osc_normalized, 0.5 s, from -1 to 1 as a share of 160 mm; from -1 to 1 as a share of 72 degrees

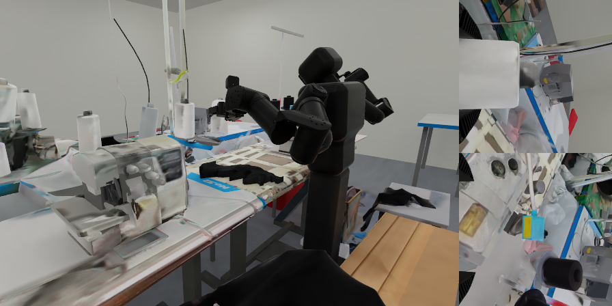R 268 -533 307, 68 42 -60, 53 -85 0, 94. L 390 301 276, 83 -48 -30, -54 -82 -17, 72. Camera -402 1165 421, 62 -74 -26, -76 -64 0

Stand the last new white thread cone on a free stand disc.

[0.000, 0.000, 0.000, 0.000, 0.000, 0.000, -1.00, -0.316, 0.644, 0.256, -0.164, -0.234, 0.243, 0.34]
